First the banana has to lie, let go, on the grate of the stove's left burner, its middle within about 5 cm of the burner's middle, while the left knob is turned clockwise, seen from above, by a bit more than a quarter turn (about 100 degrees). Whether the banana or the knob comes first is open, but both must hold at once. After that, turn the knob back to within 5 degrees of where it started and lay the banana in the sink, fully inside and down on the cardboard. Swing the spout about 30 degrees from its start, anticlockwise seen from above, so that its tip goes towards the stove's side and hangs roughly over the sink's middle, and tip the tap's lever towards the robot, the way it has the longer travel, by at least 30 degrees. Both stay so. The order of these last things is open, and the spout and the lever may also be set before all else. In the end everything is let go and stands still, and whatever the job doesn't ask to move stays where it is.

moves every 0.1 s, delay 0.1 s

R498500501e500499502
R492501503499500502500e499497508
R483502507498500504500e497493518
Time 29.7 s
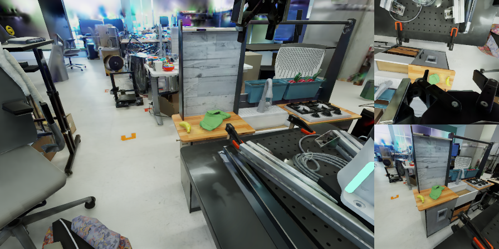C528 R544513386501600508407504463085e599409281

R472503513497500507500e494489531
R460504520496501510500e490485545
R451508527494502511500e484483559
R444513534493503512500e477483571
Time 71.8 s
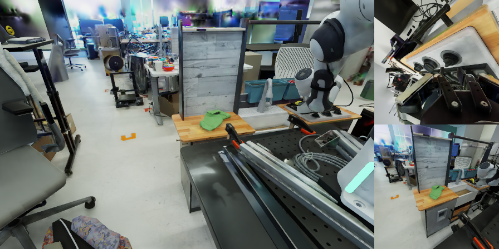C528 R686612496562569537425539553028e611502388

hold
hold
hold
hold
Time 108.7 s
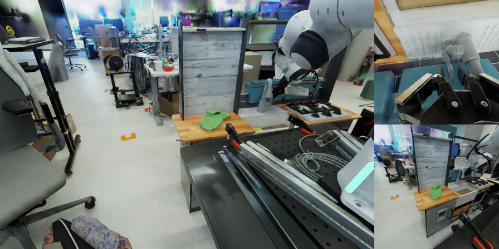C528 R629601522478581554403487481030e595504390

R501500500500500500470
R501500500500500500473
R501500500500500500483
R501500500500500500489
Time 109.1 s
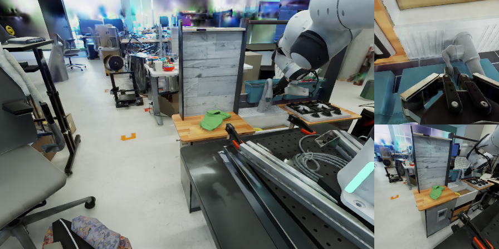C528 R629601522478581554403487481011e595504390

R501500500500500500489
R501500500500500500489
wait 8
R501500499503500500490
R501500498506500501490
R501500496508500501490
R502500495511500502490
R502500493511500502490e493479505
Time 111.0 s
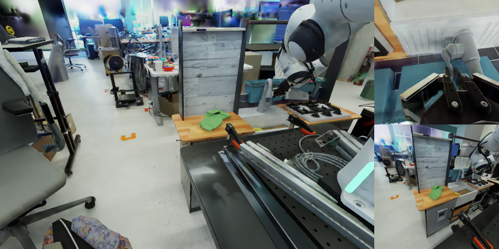C528 R629600522475572564403486478011e595500391

R503501490511501501490
R503502490511501501490
R503502490511501501490
R503502489511501501490
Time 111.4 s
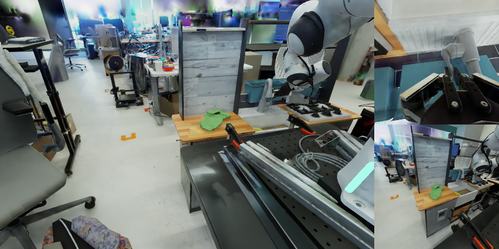C528 R629600521474565571404486477011e595497391

R503502489511501501490
R503503489511500501490e510485501
R503503488511500501490e512486501
R503503488511500501490
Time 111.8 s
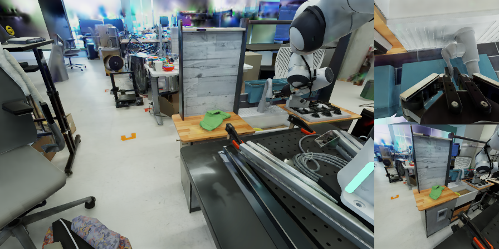C528 R630600520473557577404487476011e596496391

R503504488511501501490
R503504488511501501490
R503504489511501500490
R503505489510502500490
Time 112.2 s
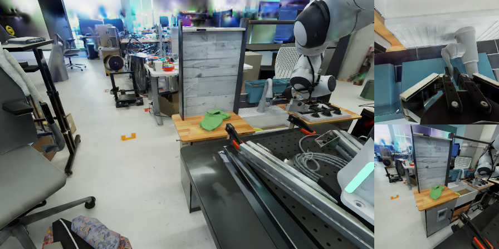C528 R630601519471548582404487474011e599495391

R503505489510502500490
R503505489510502500490
R503506489511502500490
R503506489511502500490
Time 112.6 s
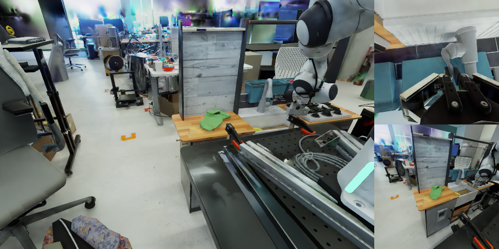C528 R630601518470540587405487472011e601495391

R503506489511502501490
R502506490508502500490
R502505491505502499490e509497499
R502505492502502499490e506495500
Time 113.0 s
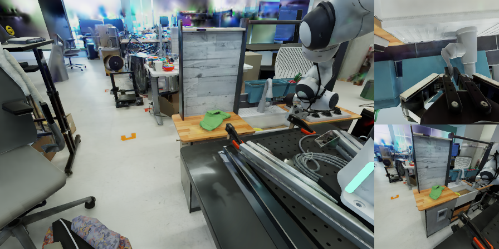C528 R630601517469531590405488471011e604497390

R502505493
R502505493
R502505493
R502505493
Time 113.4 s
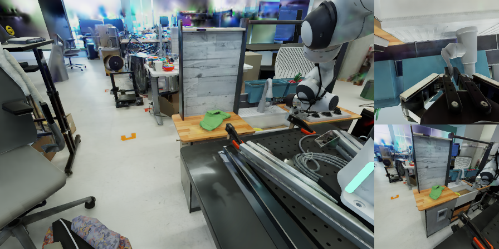C528 R630601517469529590405488471011e605497390

R502505493
R502505493
R502505493
R502505493
R502505493
R502505493
R502505492
R502506491501502498490
R502507491
R502508490503502499490
R502508489503502499490
R503509489503502499490
R502509489503502499490e509498498
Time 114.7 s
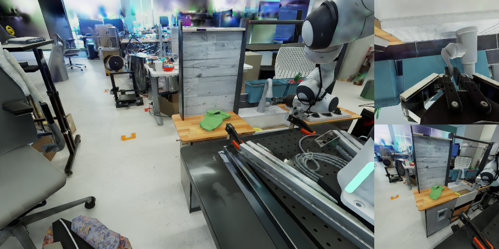C528 R630601516469528591405488471011e606497390

R502509489e508497499
R502509490
R502508490
R502508490
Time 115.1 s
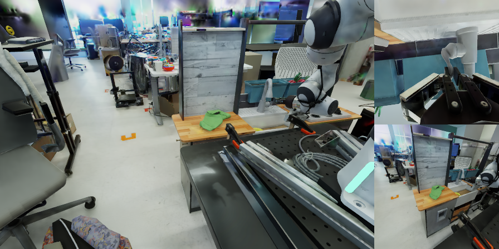C528 R630602516470525592405488472011e607498390

R502508490
R502508490
R502508490
R502508490
R502508490
R502508490
R502508490
R502508490
R502508491500501498490
R502507491502501498490
R502507491504501499490
R502506492505501499490
R502506492504501499490
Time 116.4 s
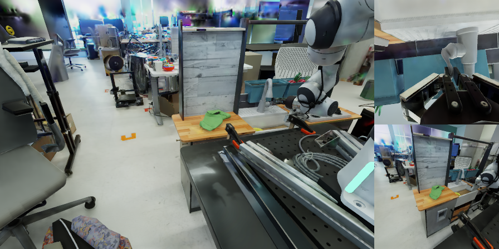C528 R630602516470523592405489472011e608498389

R502506493
R502505493
R501505494
R501505494
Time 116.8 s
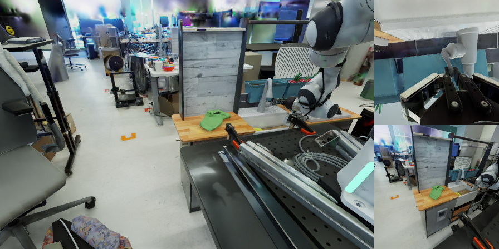C528 R631602516469521593405490471011e609499389

R501505494
R501505494
R501505494
R501504495
R501504495
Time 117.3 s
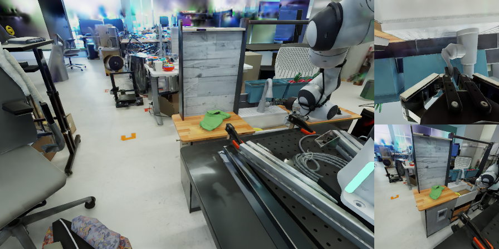C528 R631602515470520593405490471011e609499389

R501504495
R501504495
R501504495
R501504495
R501504495
R501504495
R501504495
R501504495499501500515
R501504495499501500515
R501504495499501500515
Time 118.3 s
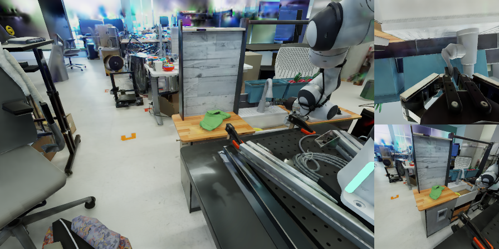C528 R631602515470520593405490471011e609499389

R497500499500500500507
R491494504
R489492507
R490492506
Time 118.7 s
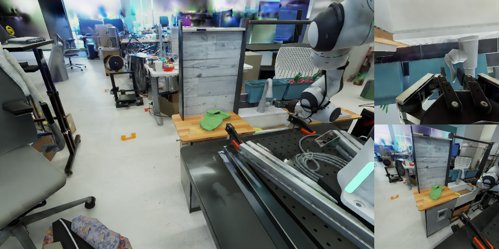C528 R633605512471522593404490473026e610499389

R493493505
R497495503
R501497501
R503500499
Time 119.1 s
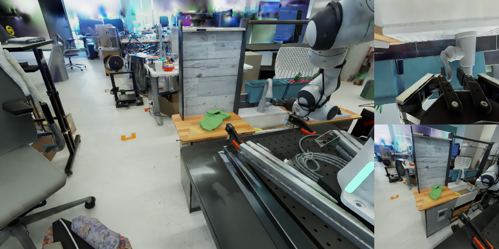C528 R630603514470521593405490472026e609499389

R506495488
R509490477
R510481467495499497526
R509474460490498494526
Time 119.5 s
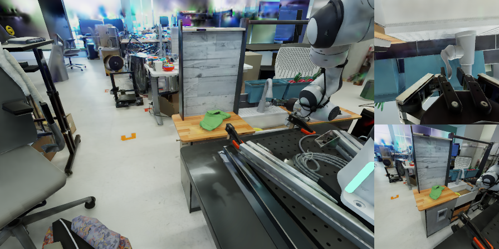C528 R632602512471520593404491472027e609496389

R504466456483496490523
R497460453477494487514
R490459452473494485506
R484459451471495485500
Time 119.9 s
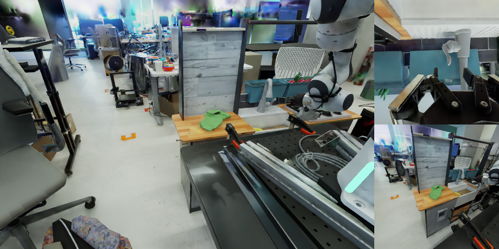C528 R635595503471534589405497470052e606479390

R471461455475501490500
R461465459481506494500
R451469463485510497500
R447472466487512499500
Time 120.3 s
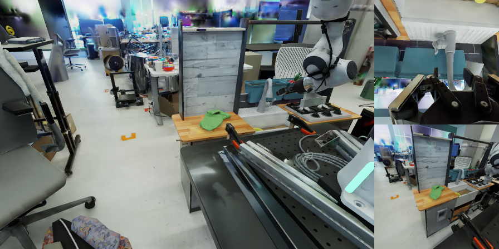C528 R627584494476555580405502470052e594458388

R463479475491510500500e465464482
R480485483494507501500e478477488
R498491489497504501500
R510496494498504501500
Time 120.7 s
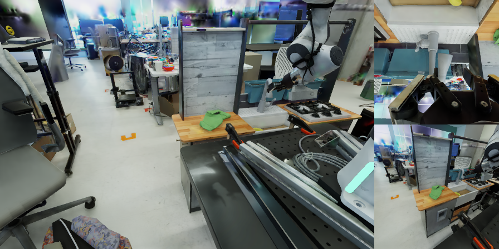C528 R613579488482562576403501476052e584448383

R513497497499504500500
R510496500499503501500
R505496501
R502497501
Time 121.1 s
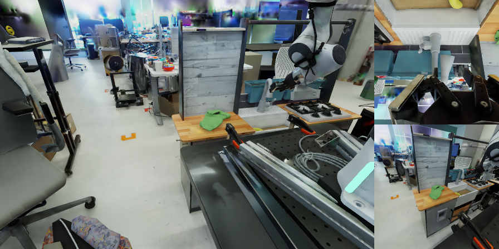C528 R615578487483563576402500478052e583447383

hold
hold
hold
hold
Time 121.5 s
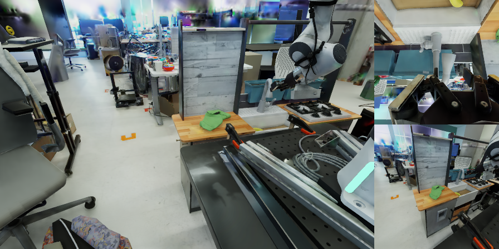C528 R616578487484563576402500480052e584446382

R498501500
R498501500
R498501500
hold
hold
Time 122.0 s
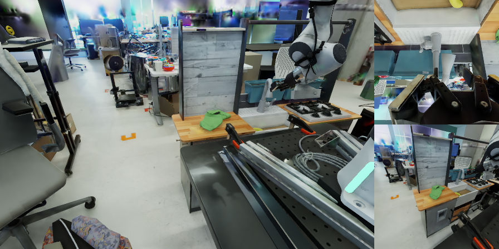C528 R616578487484563576402500479052e583446382

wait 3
R498506508
R496512516500502500500
R494519523
R493526527
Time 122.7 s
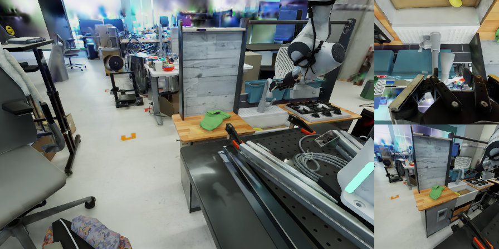C528 R615578488484563576402499479052e583447383

R494530529500503499500
R496533530500504499500
R499526523501504499500
R501520517501503500500
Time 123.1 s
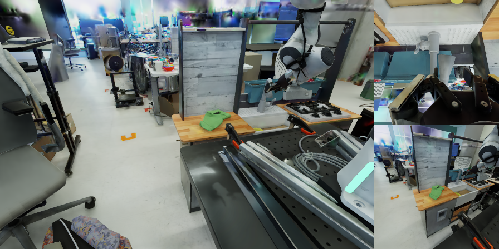C528 R612583494484564575402500480052e582454386

R508514510501497500500
R515509507501491500500
R520506506501486500500
R522505505502483501500
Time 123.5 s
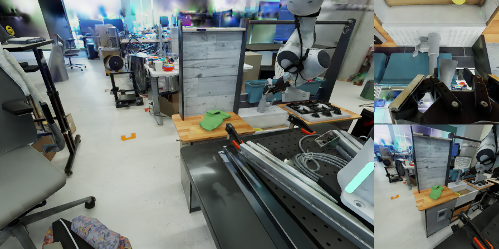C528 R612586497482565574403500476052e583458387

R521506505502482502500
R518508504502482502500
R514509504501481502500
R512509505501481501500
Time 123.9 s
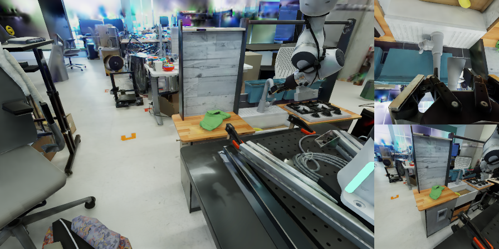C528 R619585497469564570409501460052e590459388

R511509506501481501500
R511509507501481502500
R511509508501480502500
R512510508501480502500
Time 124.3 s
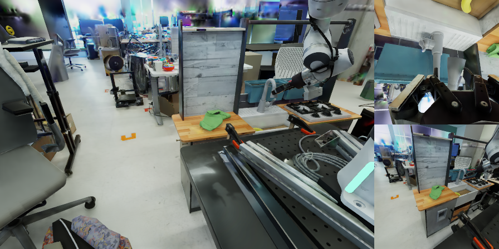C528 R622585498457564564417501444052e595463389

R509510507500485502500
R504511505500491502500
R499511504500495502500
R495510502500496502500
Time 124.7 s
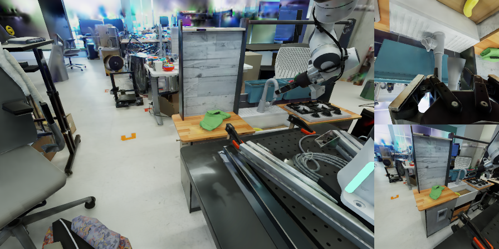C528 R626585499450564558425501434052e600468390

R495509501500497502500
R496507500500497502500
R498506499
R500504499
